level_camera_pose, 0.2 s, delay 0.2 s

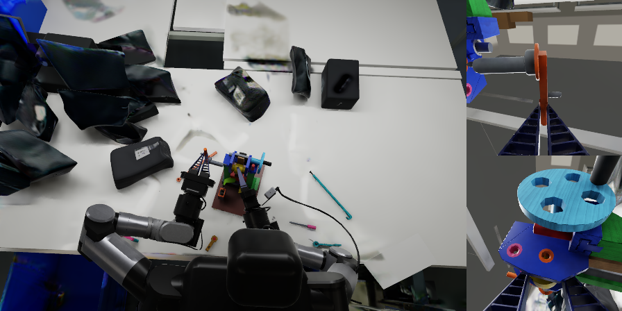R 40 1035 362, -26 -22 94, 6 97 24, 40. L -84 971 394, 27 -8 96, -96 0 28, 10. Camera 1298, 2 93 38, 100 -2 0
R510759340474478594506597524040 L479743349527492596404500528010

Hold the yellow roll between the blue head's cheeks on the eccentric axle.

R510759340474478594506597524000 L481743348527492596404500527000
